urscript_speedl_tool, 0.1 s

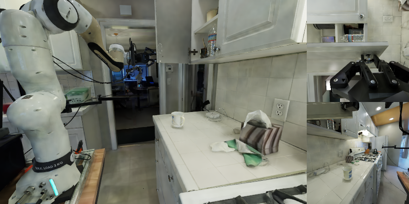R 39 -118 919, 99 -1 -13, 1 100 1, 31. Camera 382, -1 22 98, 100 4 0

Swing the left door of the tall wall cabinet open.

speedl(in_tool([-0.104, 0.001, -0.093, 0.02, 0.13, -0.02]), a=5)
rq_move(199)
